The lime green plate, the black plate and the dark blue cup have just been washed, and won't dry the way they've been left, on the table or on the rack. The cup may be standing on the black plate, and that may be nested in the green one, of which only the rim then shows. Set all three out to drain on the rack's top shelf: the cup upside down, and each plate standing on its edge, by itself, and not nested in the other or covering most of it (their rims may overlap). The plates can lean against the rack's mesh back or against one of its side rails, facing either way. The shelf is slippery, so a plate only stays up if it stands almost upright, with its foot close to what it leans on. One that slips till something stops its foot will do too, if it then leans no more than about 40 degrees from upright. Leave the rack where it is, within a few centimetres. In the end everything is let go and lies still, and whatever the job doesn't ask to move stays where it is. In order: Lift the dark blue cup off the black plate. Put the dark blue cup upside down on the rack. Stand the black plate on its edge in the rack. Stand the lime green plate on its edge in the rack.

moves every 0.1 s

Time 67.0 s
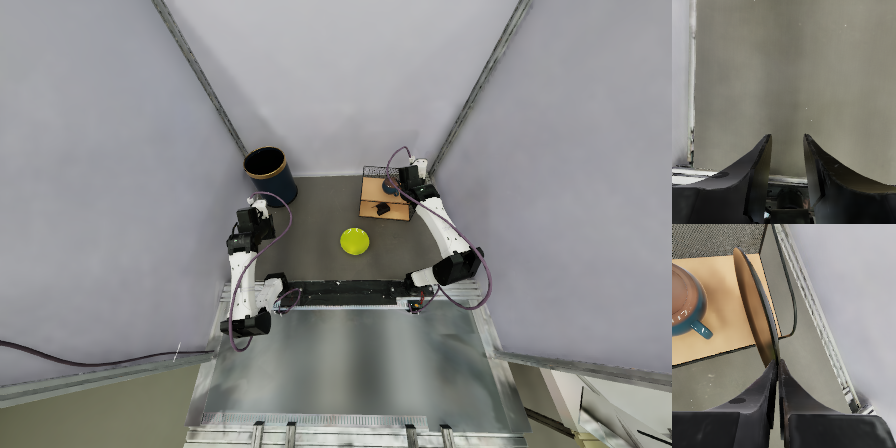C560 R579666381549554568587470461003 L415681344493572569600500510032

R501483521514503503498
R500482519514503503498
R499482517513503504498
R499482515513503504498
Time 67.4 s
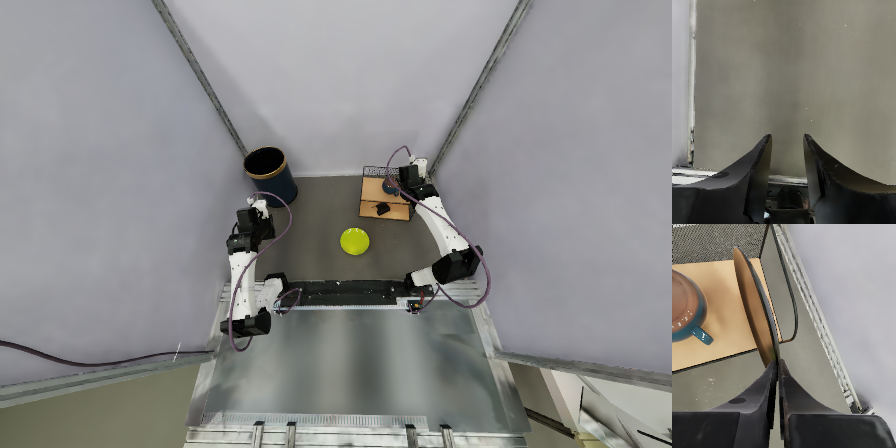C560 R580667382549553569587470461003 L415681344493572569600500510032

R499482514513503504498
R499482514513503504498
R499482514513503504498
R499482514513503503498
R498482512512503503498
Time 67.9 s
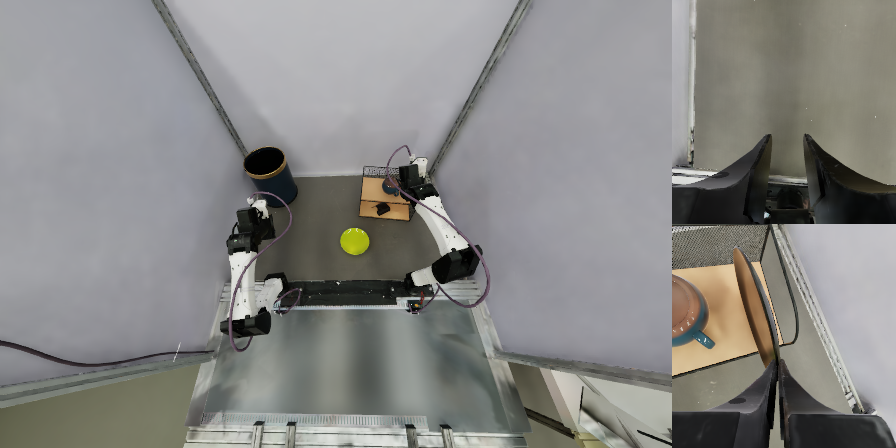C560 R580666384549552570587472460003 L415681344493572569600500510032

R498483510511502503498
R499485507509502502498
R500487505507502501498
R501490502505502501498
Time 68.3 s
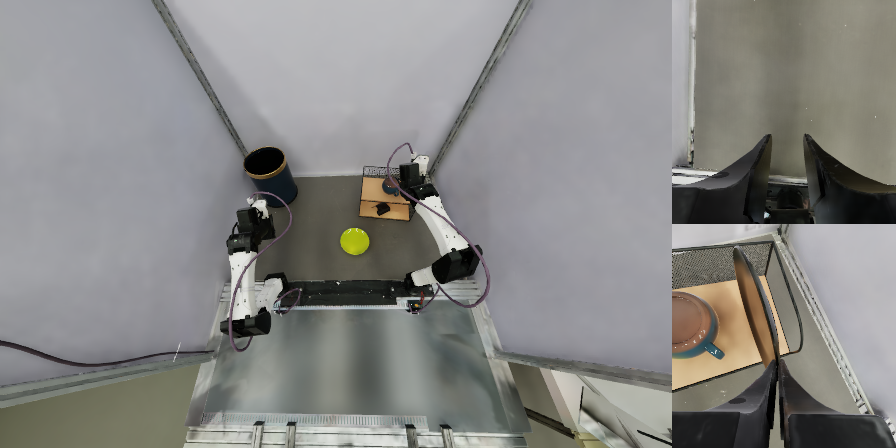C560 R579664386549549572587477457003 L415681344493572569600500510032

R502492500503501500498
R502495499
R501497498
R501498497
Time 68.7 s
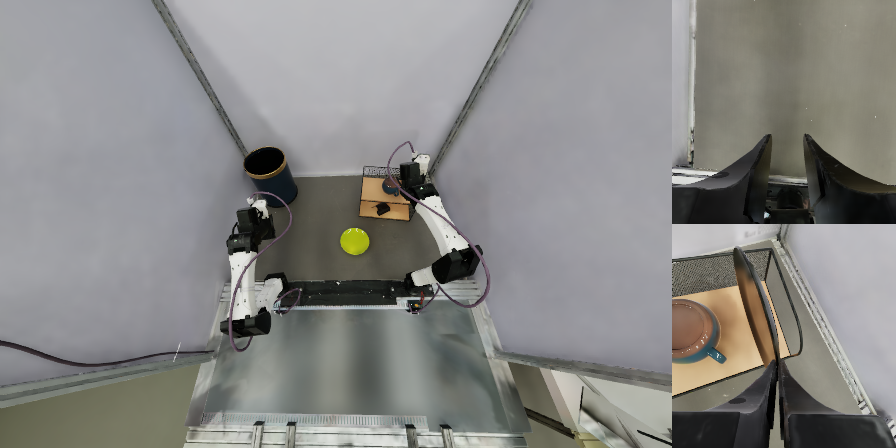C560 R580663387550547573587478455003 L415681344493572569600500510032

R501498497
R501498498
R500498498
R500499498
R500499498
hold
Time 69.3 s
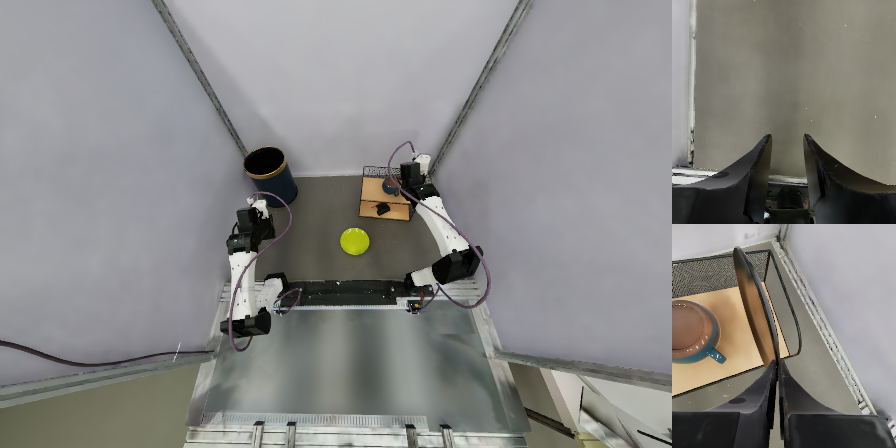C560 R580662386550547573587478455003 L415681344493572569600500510032

hold
hold
hold
R509508503
R515512506500500500498
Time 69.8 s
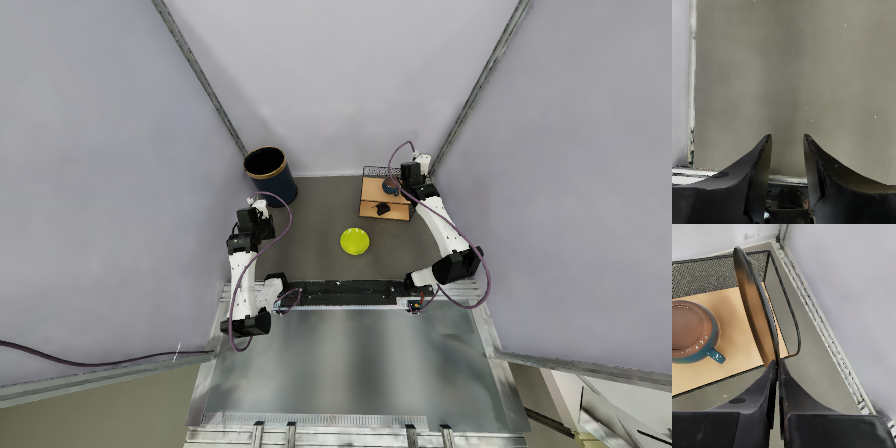C560 R581662386550546573586478455003 L415681344493572569600500510032

R517514508
R514518509
R508520510499497502498
R505519510500496503498
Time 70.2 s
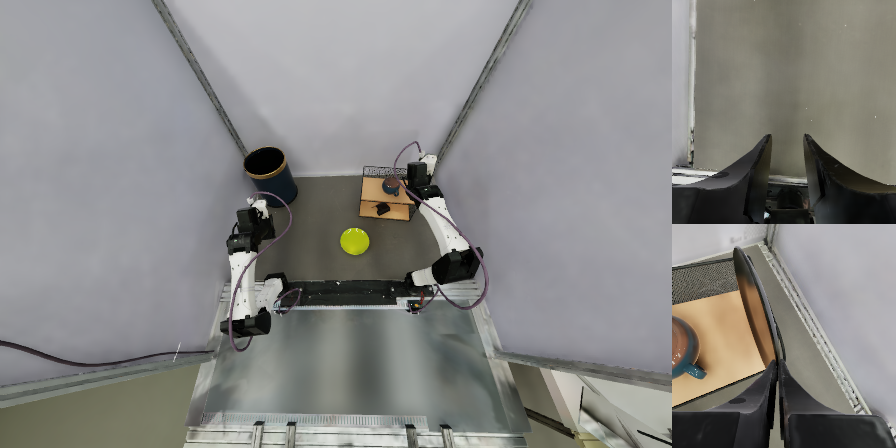C560 R587664387553545572584478451003 L415681344493572569600500510032

R504518510500496503498
R502518509500496502498
R500516508500496502498
R500516507499495502498
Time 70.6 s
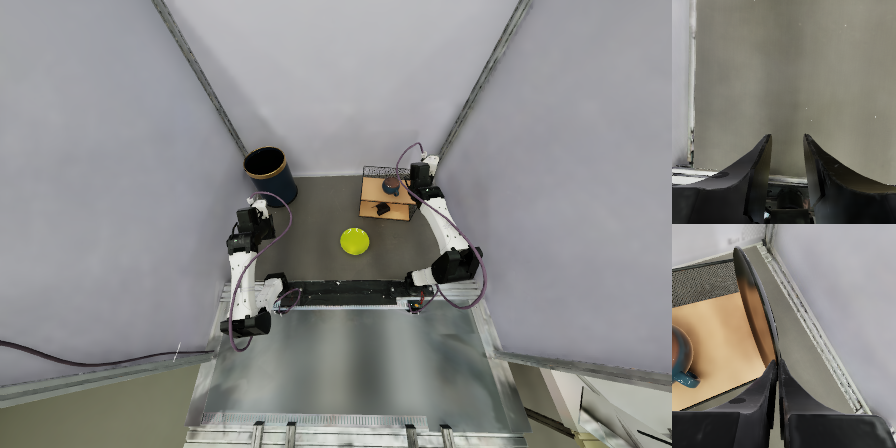C560 R589665388553545572584478451003 L415681344493572569600500510032

R501516506499496502498
R501517505499496502498
R500516504499497502498
R500514503499497501498
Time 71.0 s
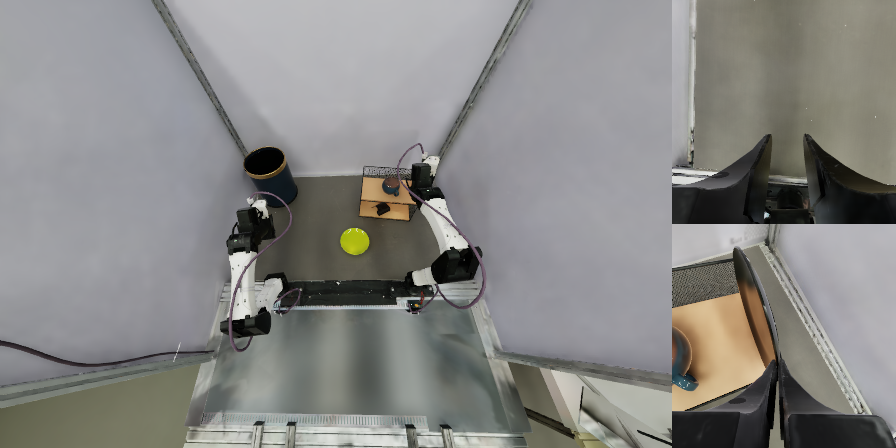C560 R590667389552545573585479452003 L415681344493572569600500510032

R499512502499497501498
R499512502
R499511501
R499511501
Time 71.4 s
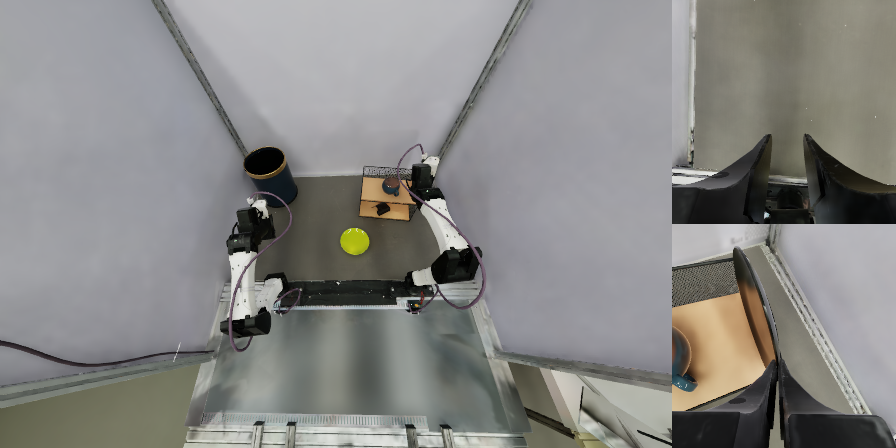C560 R590667390551545573586479453003 L415681344493572569600500510032

R499510501
R498506502
R498505501
R498505501
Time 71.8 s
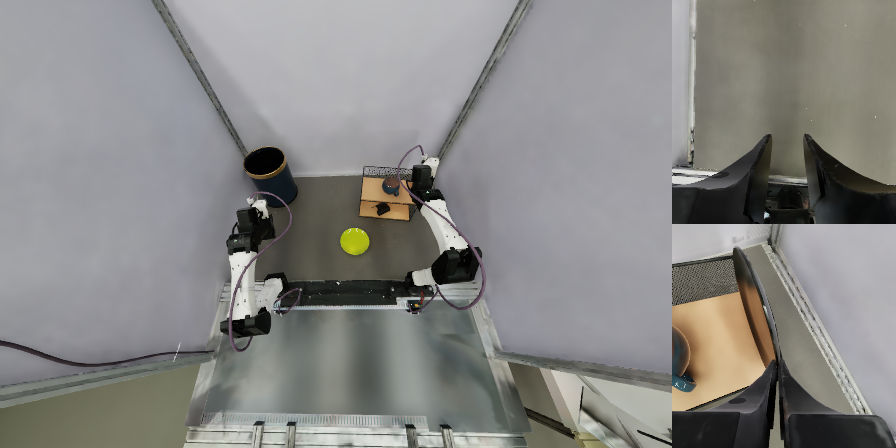C560 R591669390550545574586480454003 L415681344493572569600500510032

R498504500
R498504500
R498504500
R498504500
R499504500
R498504499
R498504499
R498504500
R499504499
R500503499
R500504499
R500503499
R499503499
R500503499
R500503499
R500503499499500500524
R500503499499500500524
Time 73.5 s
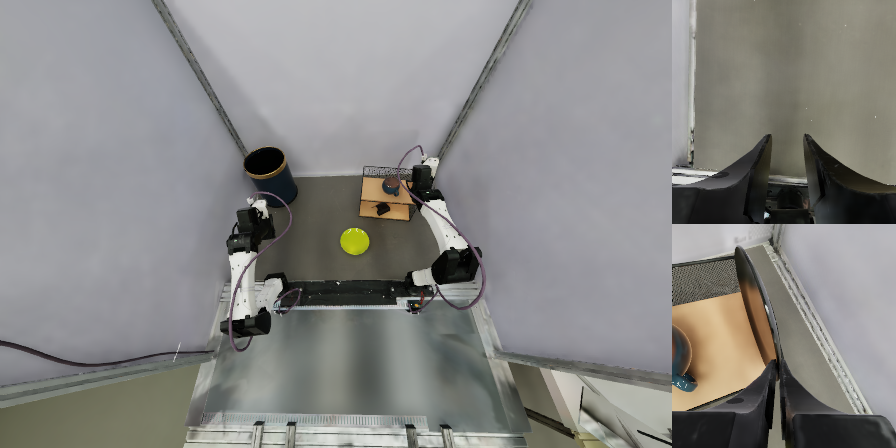C560 R590669390550545574587480454005 L415681344493572569600500510032

R500503499499500500521
hold
R502499500
R502498500
R501498500
hold
R501498500
R501498500
R501498500
R501498500
R501498500
R502498500
R501498500
R501498500
